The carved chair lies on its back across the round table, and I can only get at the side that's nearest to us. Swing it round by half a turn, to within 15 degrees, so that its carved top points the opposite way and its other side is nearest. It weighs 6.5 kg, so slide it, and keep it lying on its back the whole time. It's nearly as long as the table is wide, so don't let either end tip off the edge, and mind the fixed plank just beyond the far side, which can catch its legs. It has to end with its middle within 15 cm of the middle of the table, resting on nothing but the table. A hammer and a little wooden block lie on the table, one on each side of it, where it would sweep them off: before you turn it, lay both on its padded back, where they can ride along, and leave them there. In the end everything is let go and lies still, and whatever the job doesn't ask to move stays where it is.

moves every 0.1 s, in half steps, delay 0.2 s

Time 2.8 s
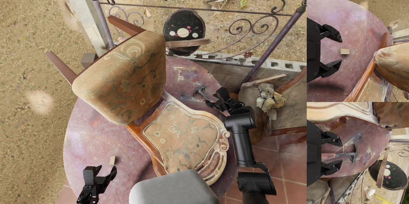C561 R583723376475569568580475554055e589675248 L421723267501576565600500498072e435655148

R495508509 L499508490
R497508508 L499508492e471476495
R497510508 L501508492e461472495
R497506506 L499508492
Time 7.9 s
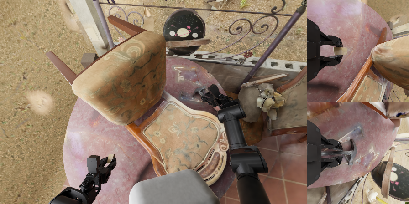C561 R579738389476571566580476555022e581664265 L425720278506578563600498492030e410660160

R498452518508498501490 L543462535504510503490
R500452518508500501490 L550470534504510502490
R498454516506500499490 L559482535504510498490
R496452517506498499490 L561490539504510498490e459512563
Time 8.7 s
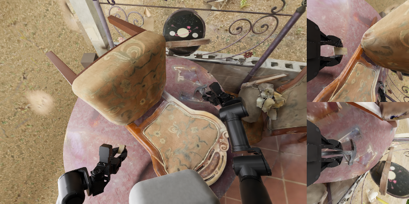C561 R579731388476572566580476555022e584665262 L444710289514576564598499480030e401671183

R496446517508498501490 L573498533500512498490e474510584
R500454518508500499490 L543502521500508500490
R496454517508500499490 L547500519502508498490
R495454513506500499490 L556500527502508498490
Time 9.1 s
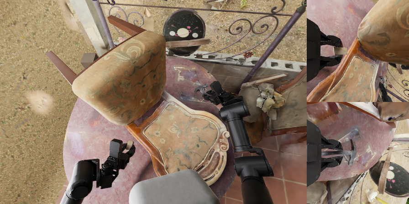C561 R579728388476572566580476555022e585665262 L455709294518576563596499473030e398674196

R494448515508498501490 L568498532500510498490e509520577
R498454516508498501490 L551498522500508498490e501508560
R500458514506498499490 L549500524502508500490
R497454512506500499490 L558500527502510500490
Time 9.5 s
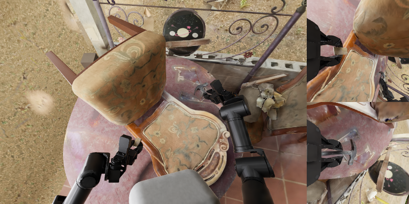C561 R578725388476571566580476555022e586666261 L466709298523575562595498468030e400678207

R496446515508498499490 L570498532500510498490
R494452515508498501490 L549498524500506498490
R495458511508500499490 L551502524500508498490e516504550
R493456505506500499490 L558506527500510500490e521504556
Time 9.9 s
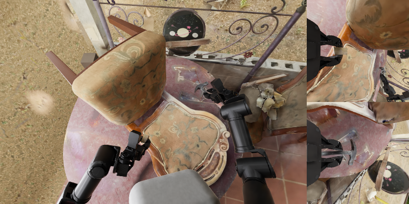C561 R578721387476572566580476555022e587666261 L477709303527575561593498462030e404681218

R491452507508498499490 L562506531502510500490
R491448505508498499490 L554520528502506500490
R490450503506498501490 L545534521500504498490
R491452507508498501490 L529530511
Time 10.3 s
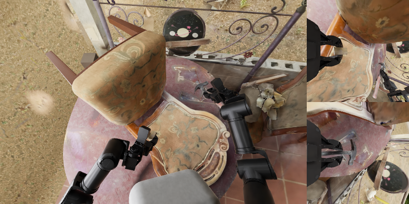C561 R577718386476572566580476555022e588666259 L487711309530574560590498457030e409683227

R493454507508500499490 L517526506e499498506
R493458505506500499490 L511528507e494496503
R493458507508498499490 L504530503
R493460507508498499490 L504524503
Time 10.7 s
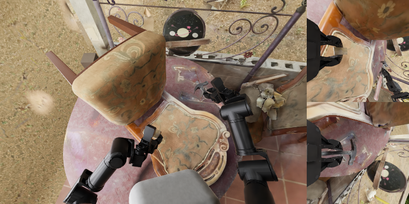C561 R575715384476572565580476555022e589667258 L493716311532574559590497456030e413684229

R497466508506500499490 L502516502
R497464510506500499490 L500514500
R495462509508498499490 L500514500
R493458509508498499490 L498516500
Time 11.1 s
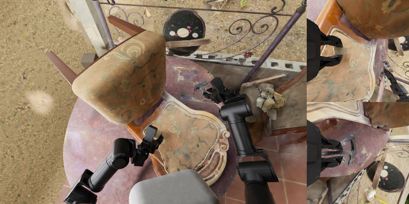C561 R575713382476572565580476555022e589668257 L494720312532574559589497455030e412684229

R495462509506500499490 L498514500
R497464508508500499490 L498514500
R493462509508498499490 L500514500
R495466511508498499490 L498512500
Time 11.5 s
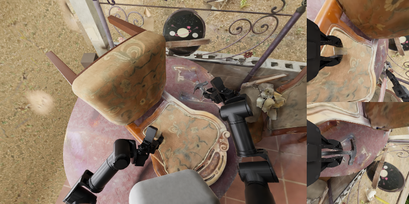C561 R574711382476572565580476555022e589668257 L495723312532574559589497455030e412684228

R499468512506498499490 L498506500
R499470512506500499490 L496504500
R500470514508500499490 L496504500
R498470514508498499490 L496504500
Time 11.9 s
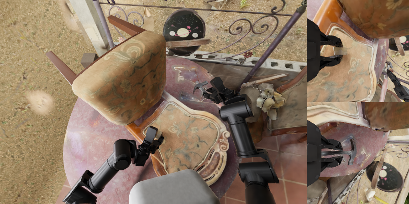C561 R573710381476572565580476555022e590668256 L495724312532574559589497455030e412684228

R498470514508498501490 L496504500
R501478510 L496504500
R501486506 L496504500
R498494504 L498504500
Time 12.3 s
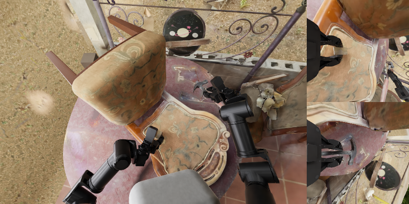C561 R573708382476570567580475555022e590668256 L495724312532574559589497455030e412684228

R500496502 L498504500
L498504498
L498504498
L498504498
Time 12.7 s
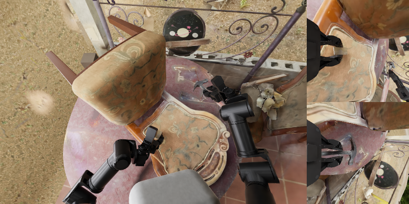C561 R573707383476569568580474555022e590668257 L495724312532574559590497456030e412684228

L498504498
L498504498500500502527
L498504498500500502527
L498502498500500500524
L502494502500502500511
L502494502
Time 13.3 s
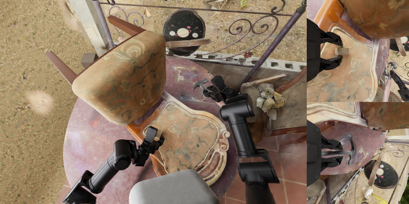C561 R573707383476569568580474555022e590668257 L494725312531574559590498456049e412684228

L502494504
L502496502
L502498502
R486500488 L495472491
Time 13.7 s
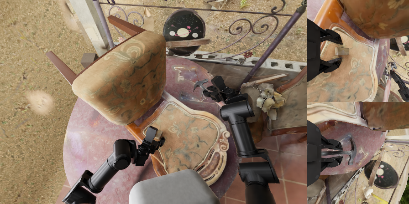C561 R573707383476569568580474555022e590668256 L494725312531575559589498455056e412684228

R475500477 L489446477
R459504463 L481434474502500498500
R450504456498500500490 L475438475504500498500
R444506452 L455452477506498499500
R442506453498500500490 L443462475508498499500
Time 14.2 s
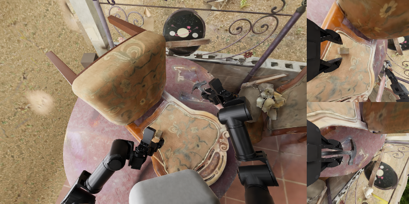C561 R568707377476570568580474554022e589671253 L492714307532574559589497455056e410683227

R451508458 L447472476506498499500
R451508462 L443476479508498499500
R453506461498502500490 L437478477510500497500
R451508458 L432480474508500497500
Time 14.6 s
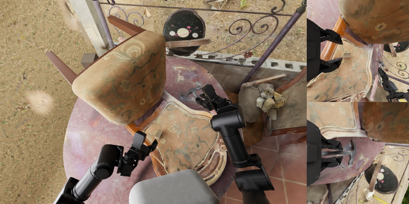C561 R559707369477570567580475554022e587676248 L482707303533570563590498456056e400678219

R447506458 L429484478508498499500
R453506457 L424488485508498499500
R451508458498500502490 L423492483508498499500
R451506458 L422500489508498499488e482436399
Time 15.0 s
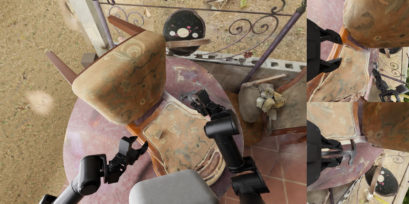C561 R550708361477571567581476553022e583679245 L470702300535565568590497456056e389667204

R449506458498500502490 L422506491506498499488
R449506458 L419508496506496497490
R464506472 L447508496
R464506470498500500490 L443512497502496500490
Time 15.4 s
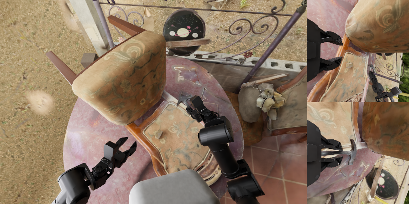C561 R542709352477571566582477553022e580683241 L455700299536559572590499456046e385655186

R461506462 L436506500506498497491
R442506457496500502490 L419512500506496497493
R447508458 L419512500506496497489
R453506461 L419512500506496499491
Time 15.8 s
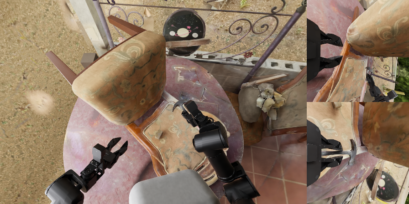C561 R535710346478572566582478552022e576685238 L444701299537555575590499457037e387649175

R453506459 L417512500506496499493
R466506472 L445510499
R469514476 L444510503504496498491
R471518477 L438504507507498495491
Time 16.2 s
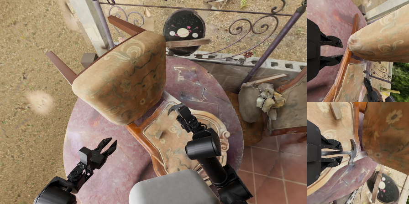C561 R527711339478572566583478552022e570687235 L430702300536550578591500458028e390645168

R465520474498500500490e467512474 L423512509506496497493
R467524476e466512472 L426512517506498499491
R471530479 L426510525506498499493e502528516
R477536479 L425510529506498499495e501532522
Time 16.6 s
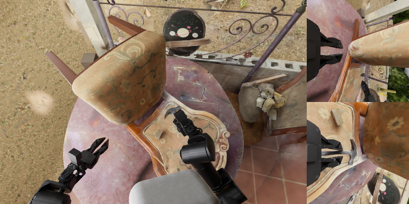C561 R522714335478572566583478552022e565689230 L418703301537546581591499459019e392646167

R484522486 L452502522
R487520490 L455506524502498498495
R487522492 L447506531504500498495
R487526490 L436510534504498500500
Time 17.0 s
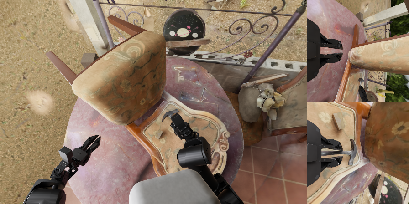C561 R519718332478573565583479552022e562691225 L406704306537543583591500459012e392650170

R491518491 L460508521
R493512495 L470504518502500498493
R494510499 L472504518504500498493
R496512497 L468506518
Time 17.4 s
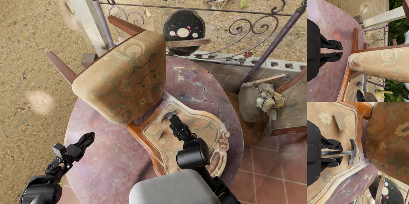C561 R518721331478573565583479552022e560691223 L397705311537541584592500460005e389653175

R496510497 L475506513
R496510497 L479504513
R496510497 L483502510502500498500e503514512
R495510495e508500503 L487502508e505514509
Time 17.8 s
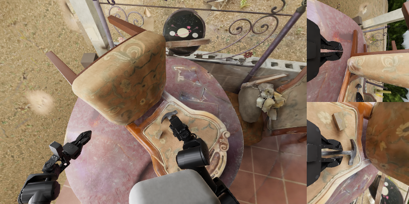C561 R518722331478572566583478552022e560691222 L391706314537539584592500460000e388655178

R495512495e510500503 L487504506
R497512494 L489504505
R497512492 L491502505
R497514492 L491502507
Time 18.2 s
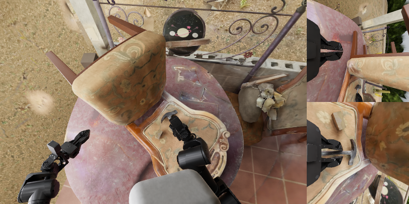C561 R517722332478572566583478551022e561691222 L389707315537538585592500460000e388656180

R497514492 L495502505
R497512492
R497512492
R497512492
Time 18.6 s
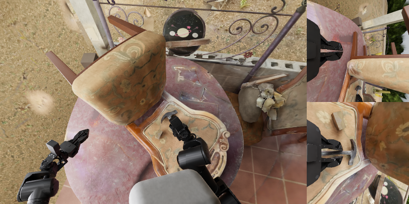C561 R517722332478572566583478551022e561691222 L387707316537538585592500460000e388657182

R497510494
R499510494
R499508494
R500506496
R500506496
R500504496
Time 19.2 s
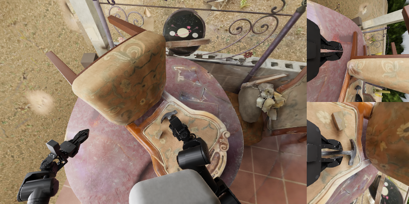C561 R517723332478572566583478552022e561691222 L387707316537538585592500460000e388656182

R500504496
hold
hold
hold
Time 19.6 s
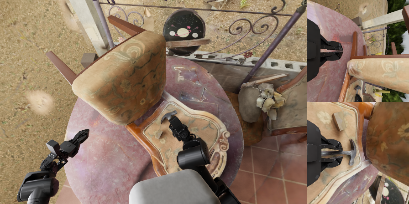C561 R517723331478572565583479552022e561691222 L387707316537538585592500460000e388656182

hold
R500502502
R500504502
R500504502500500500528
R502502502500500500528
R502498502500500500525
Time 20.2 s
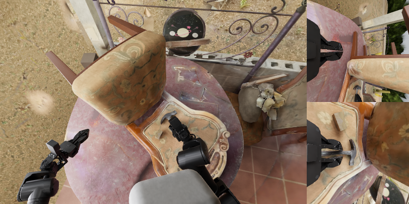C561 R517724331478573565583479552023e561691222 L387707316537538585592500460000e388656182

R501486510504500502511
R501484512
R503484512
R503488508
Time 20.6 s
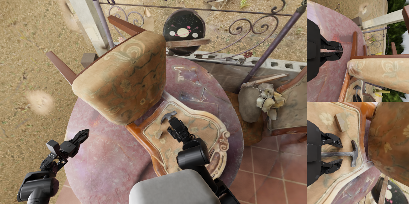C561 R517726330477574563583480553049e561691221 L387707316537538585592500460000e388656182

R503490506
R504464498500502504500
R507438491499504508500
R513426490498502514500
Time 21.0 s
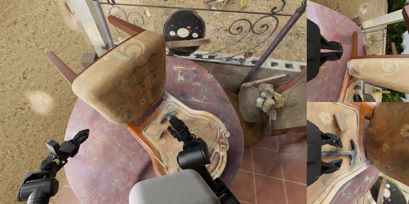C561 R517724330477573564583480552049e561691222 L387707316537538585592500460000e388656182

R525434487496502517500
R547454486494506521500
R554472483491506525500
R569480488492508521500
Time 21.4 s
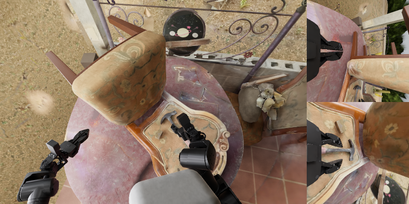C561 R522711327471573562585490551049e561691224 L387707316537538585592500460000e388656182

R571482489492508521500
R573484485491506523500
R577484489492508521500
R577486487492508521500
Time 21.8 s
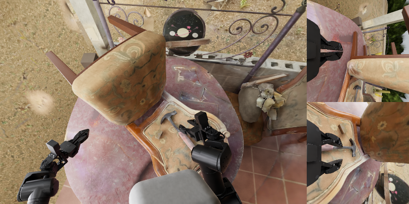C561 R533707324460571559587509548049e563691222 L387707316537538585592500460000e388656182

R574490483491506523500
R579492484491508521500
R578500482491508521506
R576504481491508521506
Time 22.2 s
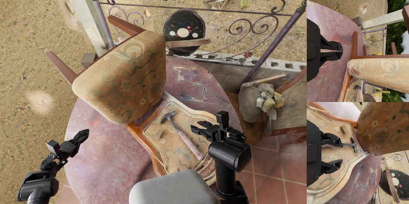C561 R547704321451567556586526544049e569691221 L387707316537538585592500460000e388656182

R578506478491508521500
R551504488494504513500e541492489
R553504488494504513500e545490486
R562502480492504517500
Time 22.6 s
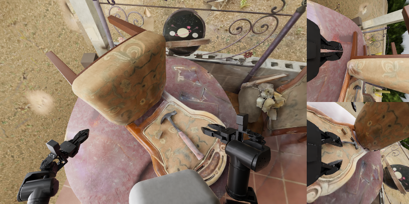C561 R561704318444562555583541539054e576690220 L387707316537538585592500460000e388656182

R580506478490508519500
R549506486494506513500
R551504486494506515507
R556502481492504521507e550482484
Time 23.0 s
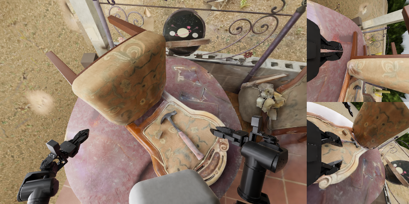C561 R572704314438558553578552534054e584687218 L387707316537538585592500460000e388656182

R578506478491506521506e562476480
R554504483493504511500
R551508486494506513505
R556506481492504521500
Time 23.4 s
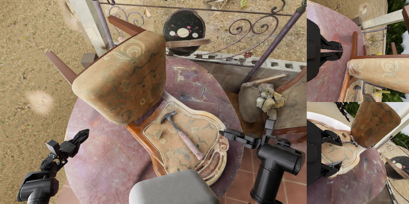C561 R583704311433552553572563530061e592684216 L387707316537538585592500460000e388656182

R574510479491508523500e551472488
R569522484489508526500e549470492
R569536484487508528500
R549534488489506524500
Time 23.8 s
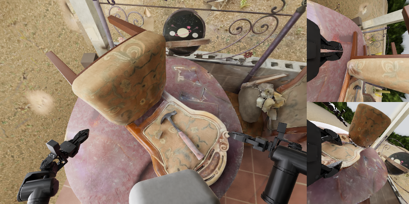C561 R594705308427545552563574525065e599681215 L387707316537538585592500460000e388656182

R537532493490506519500
R528532497494504519500e529476509
R524534497494504519500e531476506
R521526493493502511500
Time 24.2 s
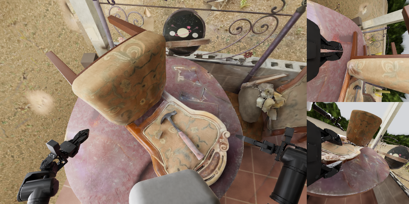C561 R604711306423536553551584517065e604676217 L387707316537538585592500460000e388656182

R508524497495502507500
R500520502
R498520500e512490497
R496518500e515486494
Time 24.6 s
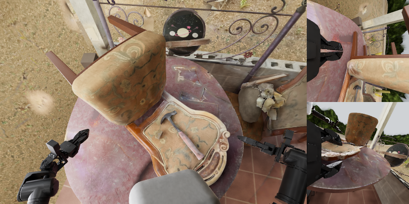C561 R607716306422532553546588514065e608673218 L387707316537538585592500460000e388656182

R501518494496500502500
R500516496
R500512500
R500510502
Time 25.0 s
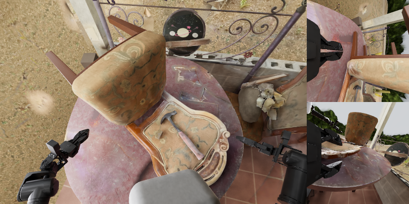C561 R607720306421532553544589513065e610672218 L387707316537538585592500460000e388656182

R500510500
R498506498e512490497
Re511490495
R501504494
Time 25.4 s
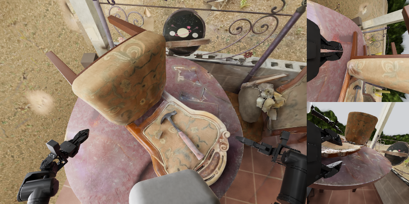C561 R607721307421531553544589513065e610672218 L387707316537538585592500460000e388656182

R500504496
hold
hold
hold
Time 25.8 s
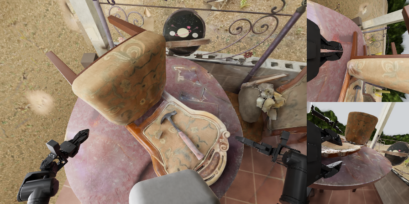C561 R607721306421531553544589513065e611671218 L387707316537538585592500460000e388656182

hold
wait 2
R476508517
R457512529
R455506528
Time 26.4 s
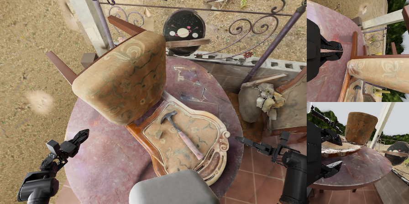C561 R606722306421532553544589512065e611671218 L387707316537538585592500460000e388656182

R466504522
R470506522
R470506520
R478502515
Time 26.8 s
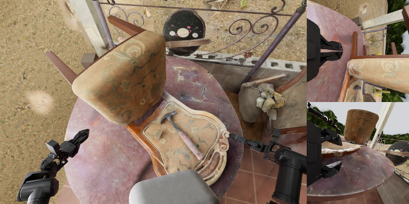C561 R599725311421532553544589512065e607674220 L387707316537538585592500460000e388656182

R483502512
R485502512
R485502510
R487502508
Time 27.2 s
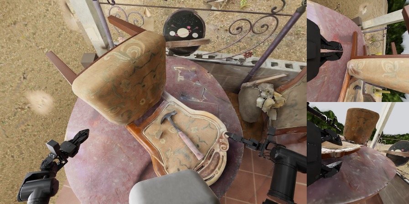C561 R595726313421531553544589513065e605675221 L387707316537538585592500460000e388656182

R487500510
R487500510
R487500510
R491500505
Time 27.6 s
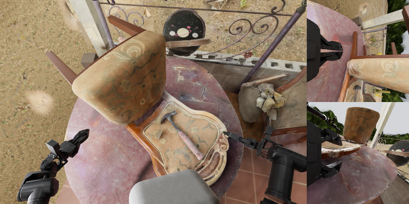C561 R593727315421531553544589512065e604676222 L387707316537538585592500460000e388656182

R495498505500500502460
R498498502500500500460
R498498502500500500460
R498498502500500500460
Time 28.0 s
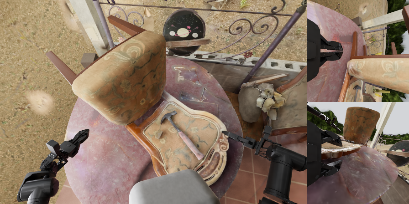C561 R592727316421531553544589512049e603677222 L387707316537538585592500460000e388656182

R498498502502500500462
R498498502502500500462
R498498500500500500462e508494499
Re508494499
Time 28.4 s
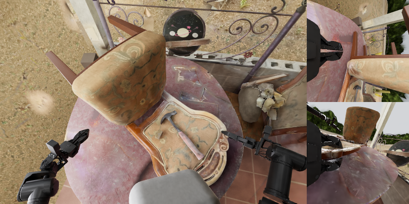C561 R592727316421531553544589512039e603677222 L387707316537538585592500460000e388656182

hold
hold
hold
hold
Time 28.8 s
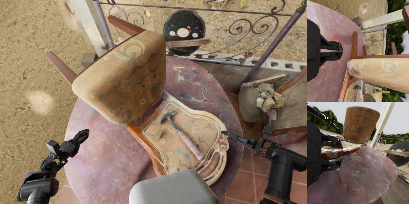C561 R592727316421532553544589512039e604676222 L387707316537538585592500460000e388656182

R498500496
R495500495
R495500493
R493502491
R493502489
R490502487
